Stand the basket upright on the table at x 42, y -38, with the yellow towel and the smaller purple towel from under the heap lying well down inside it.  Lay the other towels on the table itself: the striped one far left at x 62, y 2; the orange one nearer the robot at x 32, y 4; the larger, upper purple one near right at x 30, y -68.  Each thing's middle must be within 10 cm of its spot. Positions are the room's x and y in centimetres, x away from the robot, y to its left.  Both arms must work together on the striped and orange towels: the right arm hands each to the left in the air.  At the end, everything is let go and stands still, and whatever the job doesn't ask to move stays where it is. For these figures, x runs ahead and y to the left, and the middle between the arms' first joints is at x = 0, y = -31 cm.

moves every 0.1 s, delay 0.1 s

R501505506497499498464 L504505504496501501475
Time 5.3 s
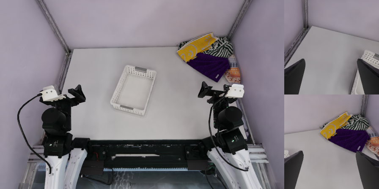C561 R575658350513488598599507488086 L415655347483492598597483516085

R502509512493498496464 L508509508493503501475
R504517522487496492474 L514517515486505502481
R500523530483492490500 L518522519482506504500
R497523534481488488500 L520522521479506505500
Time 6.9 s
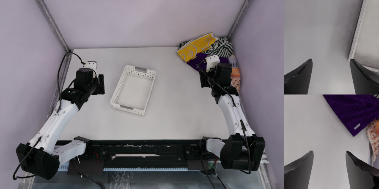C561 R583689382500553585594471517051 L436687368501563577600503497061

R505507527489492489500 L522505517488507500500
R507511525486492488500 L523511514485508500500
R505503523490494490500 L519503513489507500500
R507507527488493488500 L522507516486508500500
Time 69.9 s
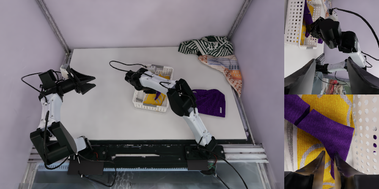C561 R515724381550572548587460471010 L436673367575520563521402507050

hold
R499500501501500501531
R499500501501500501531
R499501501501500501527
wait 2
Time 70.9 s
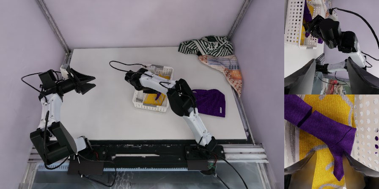C561 R515724382549572549587461470040 L436673367575520563521402507050

R499488498
R498477497
R496459495
R494442494
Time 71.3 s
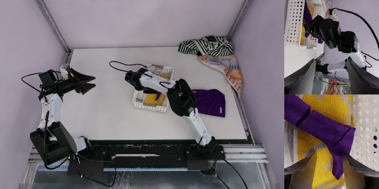C561 R515722381550572549587460471040 L436673367575520563521402507050

R506437498498497499500
R522441500495494496500
R540458504492490493500
R548466511492488493500
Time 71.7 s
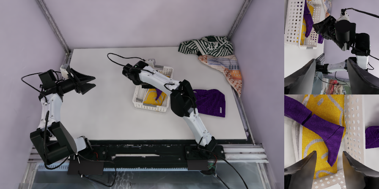C561 R515708382548572550588458475040 L436673367575520563521402507050

R552473517493487495500
R548480521493486496500
R541486523494485497500
R537489524494484498500
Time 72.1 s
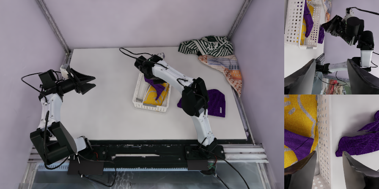C561 R533703386550572549585449486040 L436673367575520563521402507050

R536489524494483499500
R536487525494483500500
R536486525495483500500
R536487526495482500500
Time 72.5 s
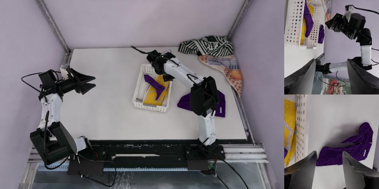C561 R547702392548573549583445500040 L436673367575520563521402507050

R536489525495482499500
R535490526495482499500
R535492526495482499500
R535494526495481500500
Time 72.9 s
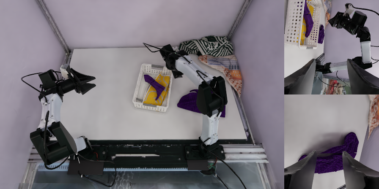C561 R559701396546575548581442513040 L436673367575520563521402507050

R536495526496481500500
R536497527496481500500
R535498528497481500500
R534499528498481500500
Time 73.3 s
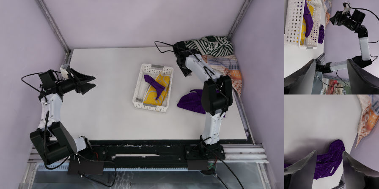C561 R572703401543577547576441528040 L436673367575520563521402507050

R533504528498480499500
R533508528497480499500
R533511529497481499500
R533514530497481499500
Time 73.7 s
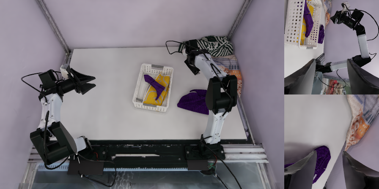C561 R585705406540579548570440540040 L436673367575520563521402507050

R534520531496481498500
R533523531495481498500
R534523531495481498500
R534520532496481498500
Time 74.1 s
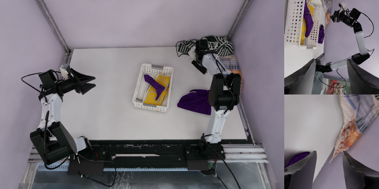C561 R599712411537581545560442555040 L436673367575520563521402507050

R534514535498481499500
R533509537500481499500
R529506536502482499500
R524505532502484499500
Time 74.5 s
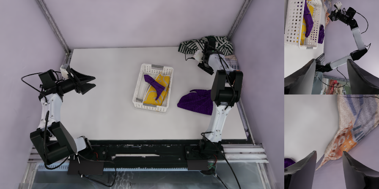C561 R611718416534583544551445566040 L436673367575520563521402507050

R519504529502486500500
R514501527503488501500
R511500525504489501500
R510499522504491501500
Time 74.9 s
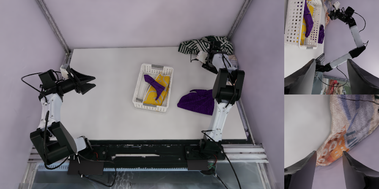C561 R617721419532584544544446572040 L436673367575520563521402507050

R509499521504492502500
R509499522504493502500
R509499521504493502500
R509499519504494502500
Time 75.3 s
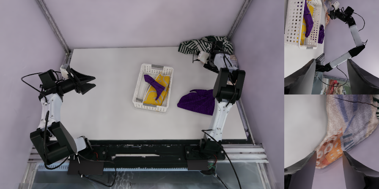C561 R620721421532584544541446574040 L436673367575520563521402507050

R507500517503494502500
R504499516504495502500
R502498515504495503500
R501497514504496503500
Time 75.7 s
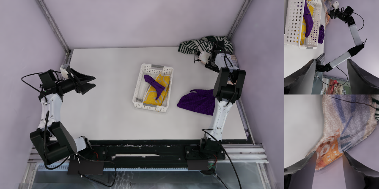C561 R621722422532584544539446575040 L436673367575520563521402507050

R501497514504496503500
R501497513504497503500
R501498511504497503500
R500499507503498502500
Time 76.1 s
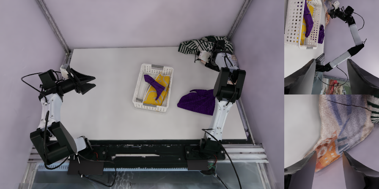C561 R621722424529584546538446575040 L436673367575520563521402507050

R500499505
R499499504
R499499503
hold
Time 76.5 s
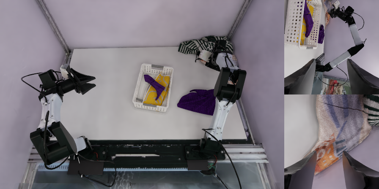C561 R621722425527583548538445574040 L436673367575520563521402507050

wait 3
R504507501
R507514503500502500500
R510525506
R512531507499503500500
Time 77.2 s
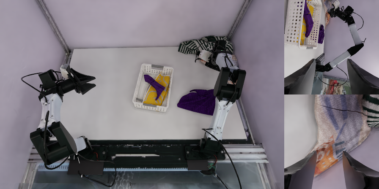C561 R622723426527583549538444574040 L436673367575520563521402507050

R512526505
R509521504
R506514503
R504511503
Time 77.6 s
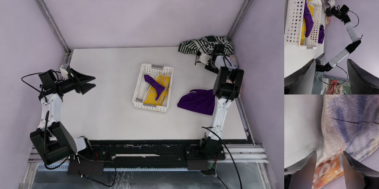C561 R624733428528584547539446574040 L436673367575520563521402507050

R503512502
R503514499
R502515497
R502516496
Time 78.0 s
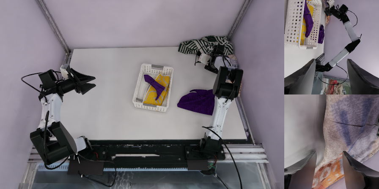C561 R625735429528583549539444573040 L436673367575520563521402507050

R501518494
R501521493
R500522491497501501500
R500522489496501501500
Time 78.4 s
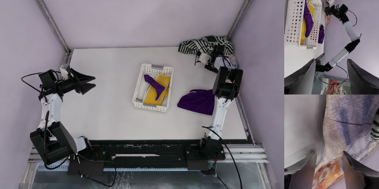C561 R626734431529581551538441571040 L436673367575520563521402507050

R499522488495501501500
R499522487495501501500
R498522486494501502500
R498522486494501502500
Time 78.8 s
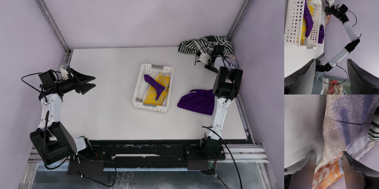C561 R626734432530580552538440570040 L436673367575520563521402507050

R498522485494501502500
R498522485493501502500
R497522485493501502500
R497522485493501503500
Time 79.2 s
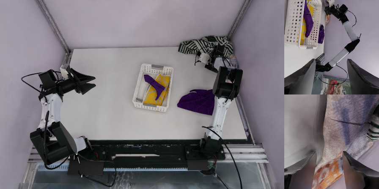C561 R626734432531579553538439570039 L436673367575520563521402507050

R497522485493501503461
R497522485493501503461
R497518486494501502474
R499513490495500502490
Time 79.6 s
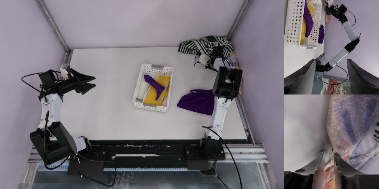C561 R626737431530580551539440570011 L436673367575520563521402507050

R499513490495500502490
R498512489494500502490
R498513489494500502490
R498513489494500501490
R498512490495499501491
R498511491495499501491
R497503485495500501491
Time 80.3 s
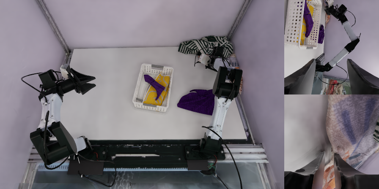C561 R626737431530580552539440570011 L436673367575520563521402507050

R496494480495500501491
R494481474495500502491
R492468469494500502491
R492452471494500501491
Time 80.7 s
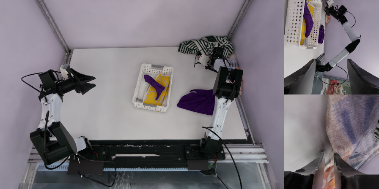C561 R624736427529581551539442571010 L436673367575520563521402507050

R494436478496500500491
R495421489
R498424500506500497492
R500428511510500496492
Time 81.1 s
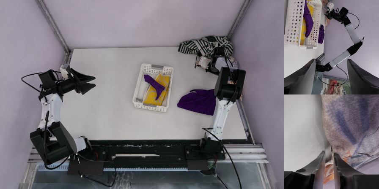C561 R622732417526589538541455579009 L436673367575520563521402507050

R500418514513500496492
R501424517514500496492
R502427519515501496492
R501424518515501495492
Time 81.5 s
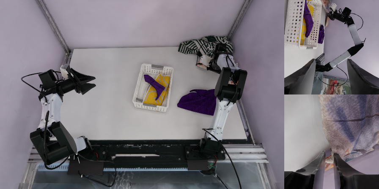C561 R622726416525590536541456580009 L436673367575520563521402507050

R501429517515501495492
R502431519516501495492
R501426518516501495492
R501428518517501496492
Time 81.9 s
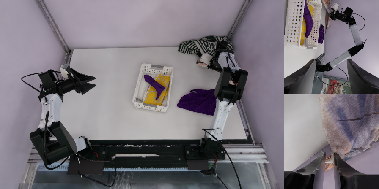C561 R622724415525591534542458581009 L436673367575520563521402507050

R501429520517501495492
R501435519517501495492
R501439518517501495492
R501439519517501495492
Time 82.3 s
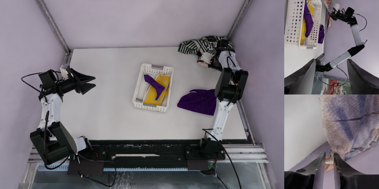C561 R622721416525591534542458581009 L436673367575520563521402507050

R501439520517501495492
R501441519517500495492
R501451515514500496492
R500470509509500497492
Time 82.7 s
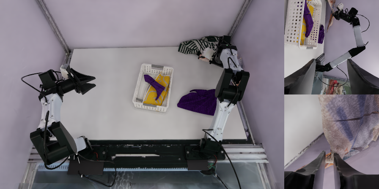C561 R622709419527585544541448575009 L436673367575520563521402507050

R500490506504500498492
R500506503
R500512500
R500512499
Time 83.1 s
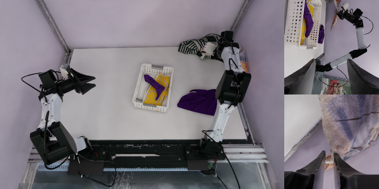C561 R622703421529582549539443572009 L436673367575520563521402507050

R500512499
R500512498
R500512498
R500512498497500501492
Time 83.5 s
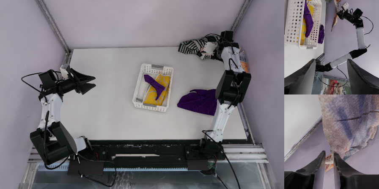C561 R622703421529582549539443572009 L436673367575520563521402507050

R500512498497500501492
R500511498
R500508498
R500503498
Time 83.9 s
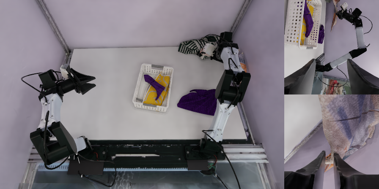C561 R622706421529583547540444573009 L436673367575520563521402507050

hold
hold
R500498499
R500498499
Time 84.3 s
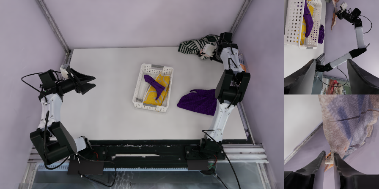C561 R622706421529583547540445573009 L436673367575520563521402507050

hold
hold
hold
hold
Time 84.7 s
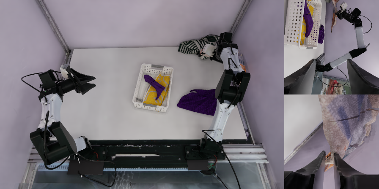C561 R622706421529583547540445573009 L436673367575520563521402507050

hold
hold
hold
hold
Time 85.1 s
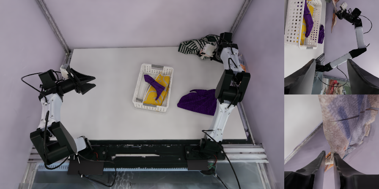C561 R622706421529583547540445573009 L436673367575520563521402507050

R491494496500497500492 L500500500500500500535
R481489493500493500492 L500500500500500500535
R469482488501489500492 L500500500500500500526
R459468489503485500492
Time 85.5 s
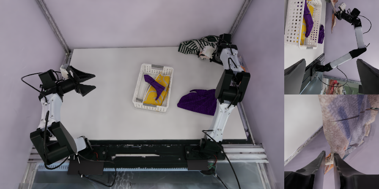C561 R620710418527586544539449576009 L436673367575520563521402507085

R457459492505483499492
R457456494506482499492
R458463490504481499492
R457470487502481499492
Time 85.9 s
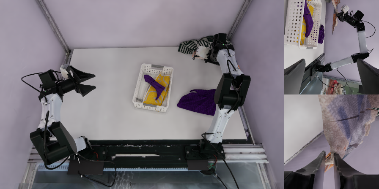C561 R607700415520584551529446579009 L436673367575520563521402507085

R468478490501485499492
R466477491501485499492
R465476490502484499492
R459474486501482499492
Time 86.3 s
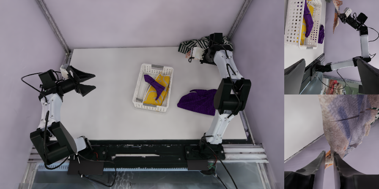C561 R598695412514584552519446582009 L436673367575520563521402507085

R467477488502485499492
R465474489502485499492
R465477488502484499492
R459477485500482499492
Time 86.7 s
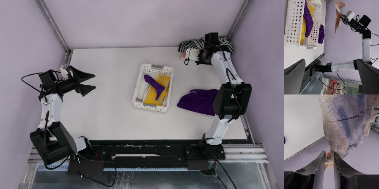C561 R588690409507584555509445583009 L436673367575520563521402507085

R453476483501480499492
R452474482501480499492
R453475481501480499492
R467482486501485500492
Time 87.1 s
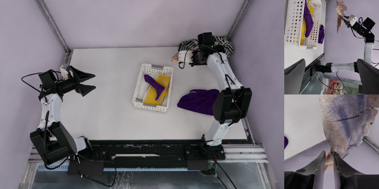C561 R575684404498584555494445583009 L436673367575520563521402507085

R467484486501485500492
R465484486501485500492
R457483483501482499492
R464484486501485500492
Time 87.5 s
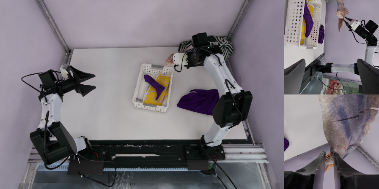C561 R565681400492584553484446583009 L436673367575520563521402507085

R464484486501484500492
R465484486501484499492
R458482485501482499492
R451479483502479499492
